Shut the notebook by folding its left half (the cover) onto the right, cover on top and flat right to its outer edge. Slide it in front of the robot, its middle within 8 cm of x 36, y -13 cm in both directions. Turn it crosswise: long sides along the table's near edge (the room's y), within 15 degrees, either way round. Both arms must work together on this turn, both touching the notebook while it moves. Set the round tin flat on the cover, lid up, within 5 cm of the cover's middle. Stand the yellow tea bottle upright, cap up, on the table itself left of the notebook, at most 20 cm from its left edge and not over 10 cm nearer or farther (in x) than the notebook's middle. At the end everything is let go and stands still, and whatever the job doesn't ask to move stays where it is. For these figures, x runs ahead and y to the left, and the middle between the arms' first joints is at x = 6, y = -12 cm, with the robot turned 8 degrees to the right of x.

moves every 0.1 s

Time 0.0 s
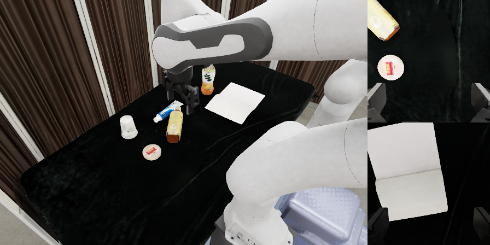C544 R585620479498600502569503428085e667538391 L497625393500600499567499425085e576539306

R495508498500493497500 L499500502500505500494
R490517496500487493500 L498500504500510500494
R482529495501480488500 L497500508500515500486
R478534496502475486500 L496501510500518500490
R476536495501473485500 L496501510500520500483
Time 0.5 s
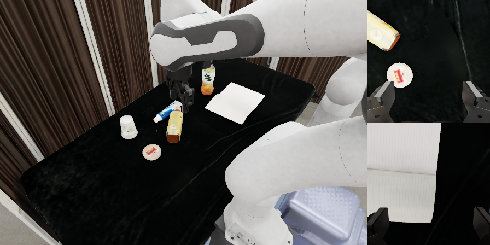C544 R578632476514599505589490455085e658534400 L496625396500600499546499411067e572537307

R476536494501472485500 L495501510500521500490
R475536495501472485500 L495500510500521499482
R475536495501472485500 L495500510500521499489
R475537495501472485500 L495500510500520500481
R475536496502472486500 L496501510500520500490
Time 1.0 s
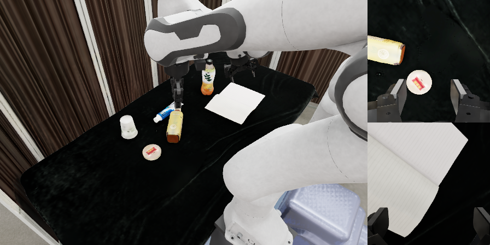C544 R566652472534592520593464505085e637531416 L494625401500600499509499400041e566535308

R475536495502472486500 L496501510500521500481
R476536495501472485500 L495501510500521500490
R476537495501472485500 L495500510500521500481
R476537494502473485500 L496501510500521499489
R479536491502475486500 L495501511500520499481
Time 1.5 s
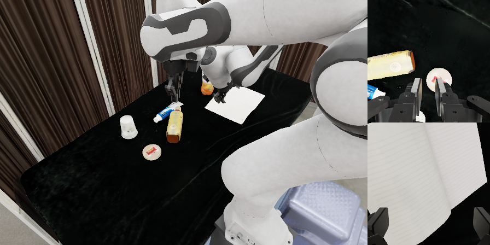C544 R555671467541581542566441547085e614537429 L493625406500600499470499405015e560534311

R482535490502476487500 L495501510500519500490
R487528492501481490500 L496500508500516500485
R491522493501486493500 L497500506500513500494
R495510497501494497500 L497500503500506500495
R498503500
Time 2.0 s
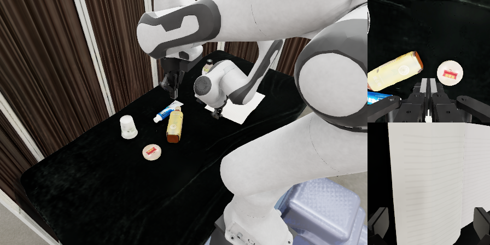C544 R550683463539574554544433560085e601544433 L491625409500600499450499413001e557533313

R499498502
R499499502
hold
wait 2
R498506502
R496511504
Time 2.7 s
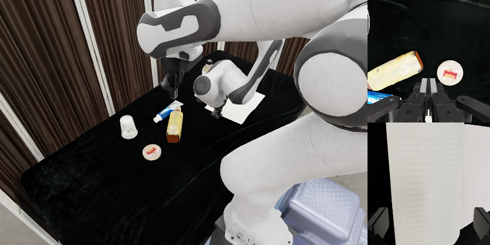C544 R549684464539574554544433560085e601544433 L491625409500600499450499413001e557533313

R497517505
R500519505
R502515504
R502511504
R501507504
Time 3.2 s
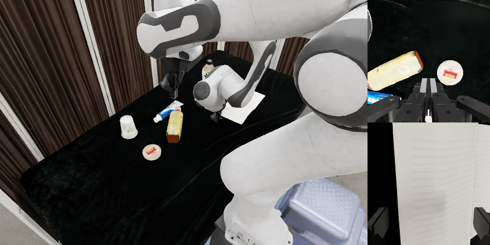C544 R550691467540574554544433560085e596548437 L491625409500600499450499413001e557533313

R502507503
R503506504
R504504506
R505503507
R504502506
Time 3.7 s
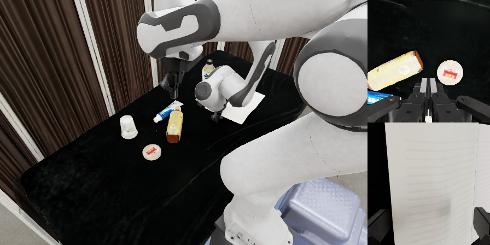C544 R552692469540574554544433560085e597548437 L491625409500600499450499413001e557533313

R503489503
R502477501
R505463504
R508459507
R516460518498500500500 L509505512
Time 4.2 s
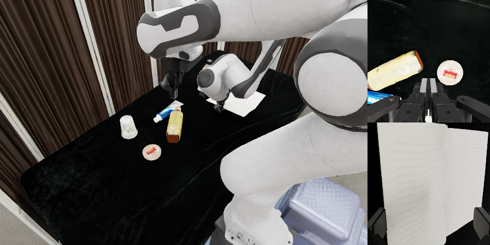C544 R554678473539574554544433560085e607541433 L491625410500600499450499413001e556533314

R521461525497500501500 L518510523
R528467533494500504500 L531518541
R530473537491500506500 L535521548
R533484541487502510500 L538522553
R534491542485503512500 L539521553
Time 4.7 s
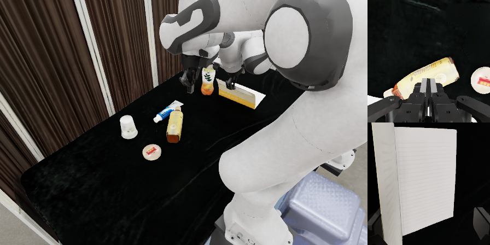C544 R568664492532585542552447568085e627532427 L508635432499600499450499413001e552531329

R536501539486511513500 L539521553
R538506535487520513500 L538521553
R533508522491527512500 L538522554
R531506513495532511500 L538522554
R528505501499534509500 L539522553
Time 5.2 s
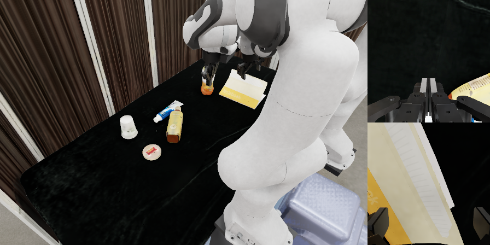C544 R587666506524596515587472541085e634532429 L529647459500600499450499413001e548534353

R528504497501536508500 L538521553
R530504497502537508500 L537521554
R529505497501536508500 L537521554
R528507498502536508500 L537521554
R528508498502537508500 L536521553
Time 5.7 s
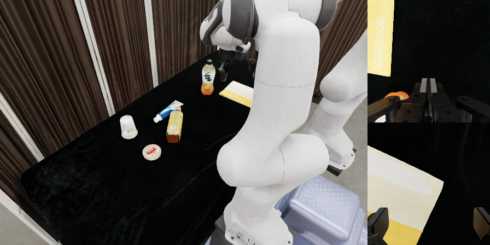C544 R603669505516599503595485474085e639531428 L549659487500600500450500413001e548545379

R526513498502537508500 L531521553
R525516499501536508500 L527521553500501500499
R522522501502535508500 L517522553
R520527503502535507500 L511522552
R516525502502528506500 L498523549
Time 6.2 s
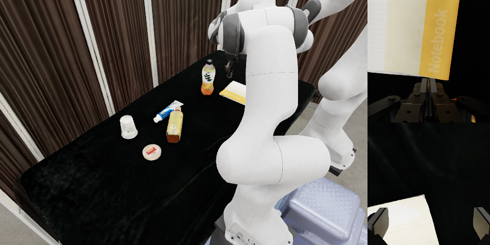C544 R615679506504600500560497420085e640532432 L560672513500600500449500414001e550567400

R512519502501521505500 L490523548
R504507502501511503500 L487518539
R501502500 L489513531
L496504515
L499498505
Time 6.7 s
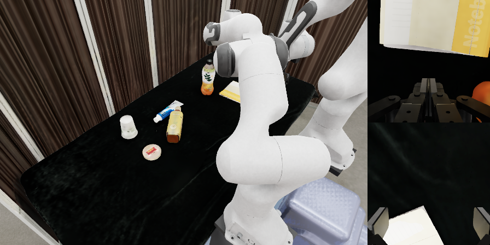C544 R618683506500600500548500412085e638533436 L555680528500600500449500414001e550590411

L500496499
L499497499
hold
hold
hold
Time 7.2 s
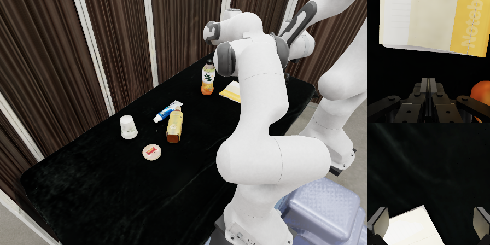C544 R617683506500600500548500412085e638533437 L555679528500600500449499414001e550590411

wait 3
R499510499 L501510500
R499520498 L502519500
R498532497 L504531499
R498536498 L504534499
R497528499 L504527498
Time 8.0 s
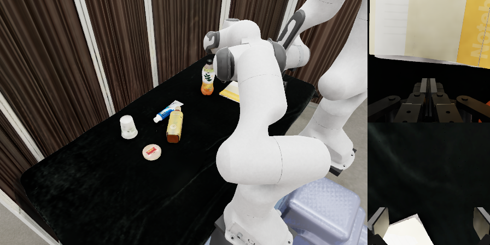C544 R617693504501600500548500412085e632536446 L557690527501600499449500414001e551594412

R496521501500501500500 L502519499
R497511502 L501509499
R498508502 L500505499
R498504501 L504503496
R497502501 L507501494
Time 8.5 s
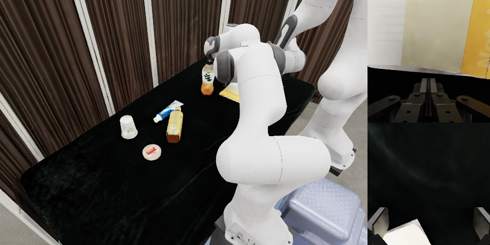C544 R615699504501600500547500412085e629540452 L559696526501600500449500414001e551596412

R497501501 L513499489
R498501501 L515498487
L515499486
R501502501 L513500488
R496501499500497500500 L495500476500497501499
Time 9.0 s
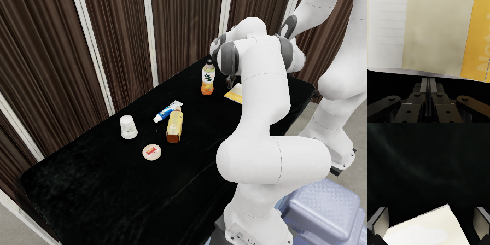C544 R614699504501600500548500412085e628540452 L565696520500600500450500414001e553587410

R492501497500493500500 L479500462500493501499
R486500494500490500500 L469499451500490500499
R484500492500488500500 L472499450501489500499
R482500490500486500500 L480500454501487500499
R480500489500485500500 L482500456500485500499
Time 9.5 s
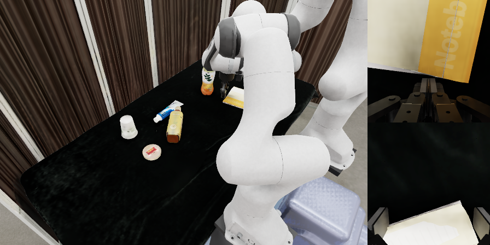C544 R606700500501600500566499425085e626540452 L553696498500600500468500405001e548567400

R477500488500484500500 L481499454500483500499
R475499487500482501500 L479499451500482500499
R472499485500481501500 L481500447501481500499
R471499485500481500500 L482499446501480500499
R467499483501480500500 L483499444500480501499
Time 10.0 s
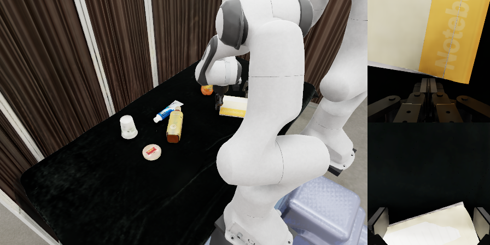C544 R592699492500600500588500452085e622540449 L542696473500600500503500400001e546554389

R464499482500479500500 L484499442500479501499
R463500481500479500500 L487499443500479500499
R462501481500479500500 L489500444501479500499
R461501478500479500500 L490499445501479500499
R460501476500480500500 L491499446501479500499
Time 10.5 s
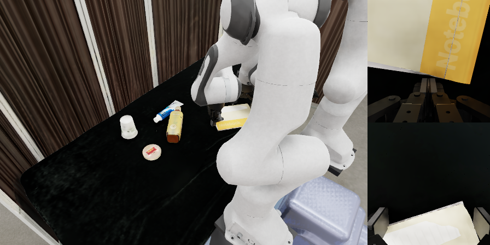C544 R573699481500600500599500490085e616541446 L535696444500600499542499409001e546544376

R461500477500480500500 L494498449500479500499
R460501476500480500500 L495498451500480500499
R463501476500481499500 L497498456501481501499
R463501475500482499500 L497499458501482501499
R466500476500484500500 L499499462501483500499
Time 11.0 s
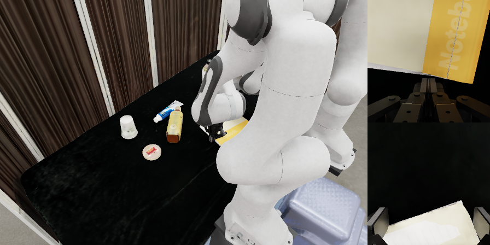C544 R553699469500600500597500525085e609543444 L532696420500600499571500430001e547538366

R468500477500485500500 L499499466501484500499
R473501479500486500500 L500498472501486500499
R474501480500487500500 L500499474500487500499
R479501484499490500500 L501498481500490500499
R483501486499492499500 L501499484501492500499
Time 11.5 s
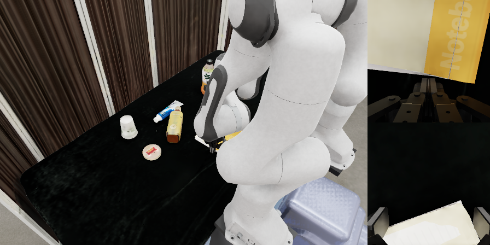C544 R541699459500600500588500547085e604545442 L531696406500600499586499448001e547535360

R491501493500496500500 L501498492501495500499
R496500497 L501499498
L501499502
L501499501
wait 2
R500499502 L499494499
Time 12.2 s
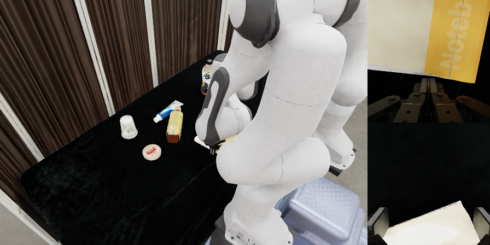C544 R539699458500600500587500549085e603545442 L531696404500600500587500451001e547535359

R500498504 L498489497
R499478506 L491473497500500500540
R499458507 L485463496499500500540
R504443512497503498500 L462471497499500500540
R508444514494507498500 L445487497499500500540
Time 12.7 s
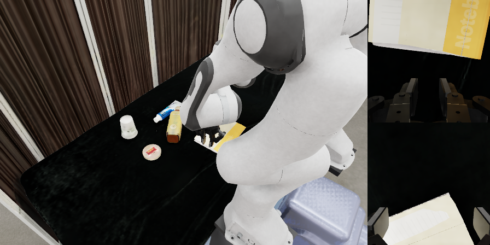C544 R539682461500600499589500545085e615538436 L521683404500600501587500451028e544531338

R512450522488514498500 L433503498499500500540
R514450528485519498500 L434502501500500500540
R516449531483521497500 L436499502500500499540
R515449532483522497500 L435499499499500499534
R515451530483522497500 L436500500499501500525
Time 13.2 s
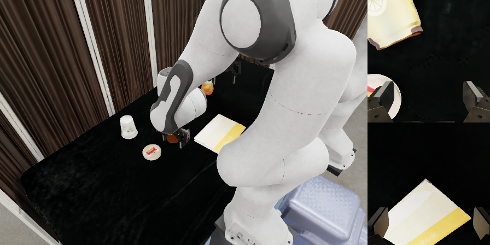C544 R546656476499596472600503508085e626533430 L486682404500600500587500451074e538533349

R514453530484521498500 L438500501500501500516
R512461524487516498500 L451501500500500499506
R509469518490513499500 L461501500
R503486508495507499500 L483501500
R500497503 L496502499
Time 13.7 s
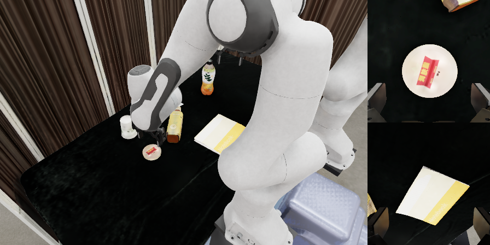C544 R551641486493590457599500483085e629533433 L466682405500600500587500451085e533537359

R499502499 L503502498
hold
hold
L500512499
L499523500
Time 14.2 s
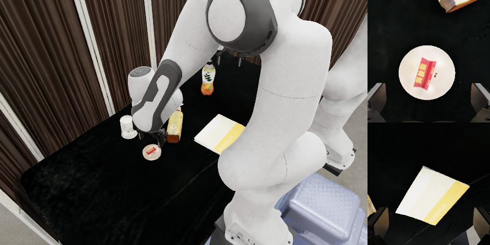C544 R551642486493590457599500484085e629533433 L467684404501600501587500451085e532538360

L498535501
L498538502
L498530502
L498522501
L499510502
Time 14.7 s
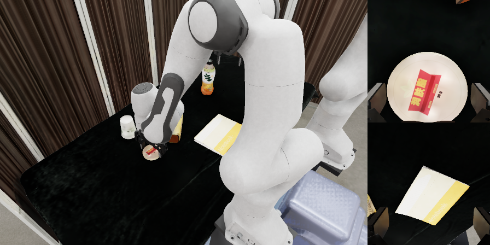C544 R551641486493590457599500484085e629533433 L467699405500600500587500451085e526545372

L500505501
L499503500
L499503500
L499502500499500500460
L500501500499500500460
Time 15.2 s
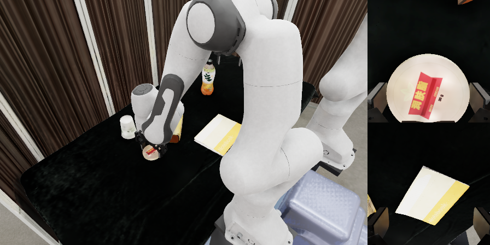C544 R551641486493590457599500484085e629533433 L466700405500600500587500451079e526546373

L500500500499500500460
L500500500500500500460
L500492500500500500460
L500484500500500500460
L502469500
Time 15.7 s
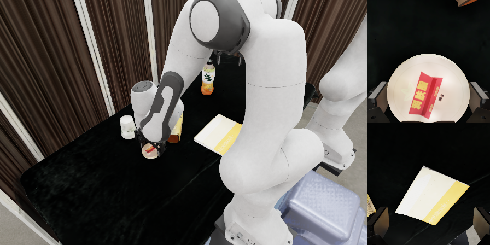C544 R551641486493590457599500484085e629533433 L466695405500600500587500451077e528544370

L505460500
L505461499
L505467499
L502484498
L502495500
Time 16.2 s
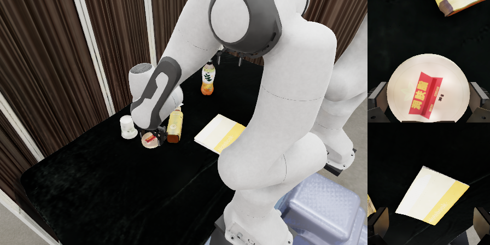C544 R551641486493590457599500484085e629533433 L468681405500600500587500451077e534536357

L501502499
hold
hold
hold
L514499505500499500490
L528499510500497500490
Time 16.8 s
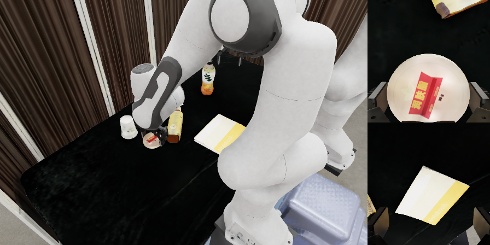C544 R551641486493590457599500484085e629533433 L471681406501600500588499452077e535536357

L548499518500496500490
L555500520500495501490
L561500521500495501490
L562499521500495500490
L561499521500494500490
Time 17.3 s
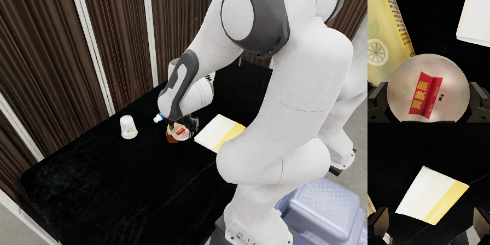C544 R551641486493590457599500484085e629533433 L501681417501600500592499461077e541533352

L561499522500494500490
L562500522500495501490
L561500522500495500490
L553507519500495500490
L546514517500496500490
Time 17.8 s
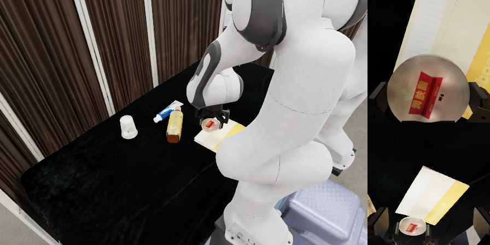C544 R551641486493590457599500484085e629533433 L531682428501600500595499469077e548534355

L536527514
L531532513
L517530508
L509525506
L502514503
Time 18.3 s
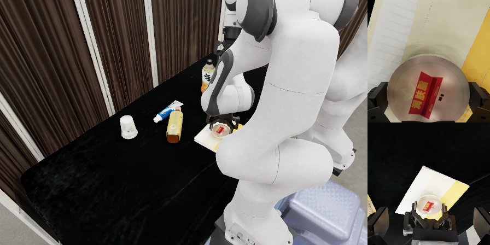C544 R551641486493590457599500484085e629533433 L543696432500600500596500471077e553540370

L500508501
L500502501500500500514
L500501501500500500509
L500501501500500500509
hold
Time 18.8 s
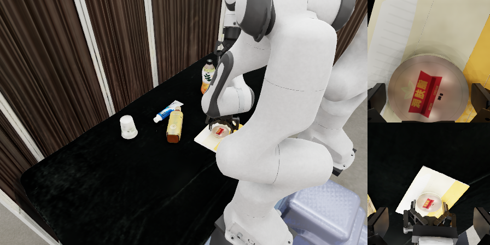C544 R551641486493590457599500484085e629533433 L543697433500600500596500471085e553540372

hold
hold
L495486501495499501500
L491472502489497502500
L472466510484496503500
L455473516482495504500
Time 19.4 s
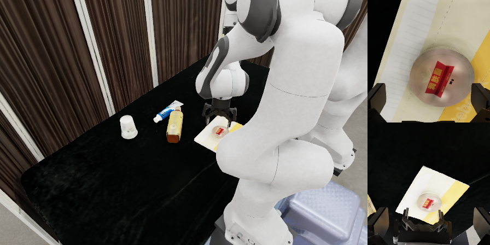C544 R551641486493590457599500484085e629533433 L535687435498599484597498476085e552539369

L443483518481495504500
L446483519481496504500
L450479520481496504500
L448479519481495504500
L448480519481495504500
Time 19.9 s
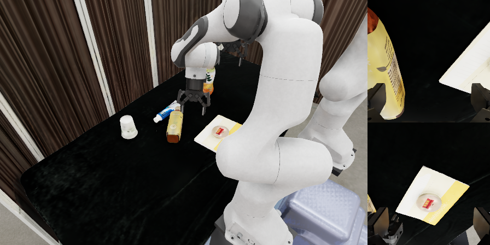C544 R551641486493590457599500484085e629533433 L507678444494588452599499486085e548550385

L450480519482496503500
L460482516485497503500
L468486513488497502500
L485492505494499501500
L495496502
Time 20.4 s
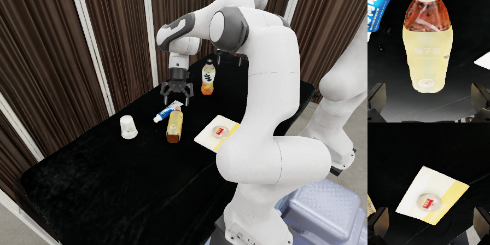C544 R551641486493590457599500484085e629533433 L491672450494576436600500490085e543565398

L502498498
L501498498
hold
L499499499
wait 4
L499513496
L497526491
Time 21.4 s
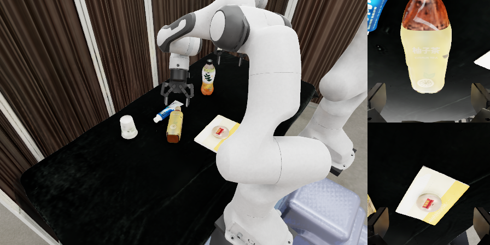C544 R551641486493590457599500484085e629533433 L491674448494577436600500490085e543564398

L496539487
L496542487500499500500
L498534489
L499527490
L500518493
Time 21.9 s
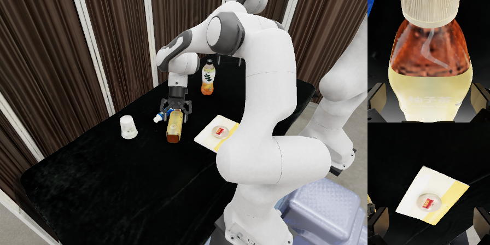C544 R551641486493590457599500484085e629533433 L490692442494576436600500491085e542569401

L500514494
L500508497500499500460
L500503499500499500460
L500500501500500499460
L500500501500500499460
